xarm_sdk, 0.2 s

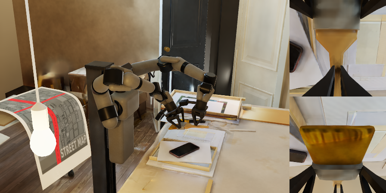R 369 29 94, 54 0 -84, 0 100 0, 62. L 451 31 114, -17 -1 -98, 0 100 -1, 8. Base. Camera 805 -1522 834, -36 87 -34, 92 38 0
right.set_servo_cartesian([368.5, 29.5, 93.9, 179.7, 32.7, 179.8])
right.set_gripper_position(582)
left.set_servo_cartesian([451.0, 31.1, 113.9, -179.7, -10.0, -179.9])
left.set_gripper_position(74)
base.move(0.0, 0.0, 0.0)

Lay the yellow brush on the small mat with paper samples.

right.set_servo_cartesian([368.6, 29.5, 94.0, 179.7, 32.7, 179.8])
right.set_gripper_position(478)
left.set_servo_cartesian([451.3, 31.8, 113.1, -179.9, -10.0, -179.7])
left.set_gripper_position(359)
base.move(-0.3, 0.3, 0.0)
